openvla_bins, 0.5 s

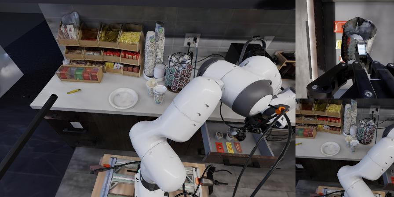R 595 190 895, -18 64 75, 10 -75 66, 15. Camera 852, 0 -67 -74

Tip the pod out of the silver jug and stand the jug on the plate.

141 148 146 122 179 82 0
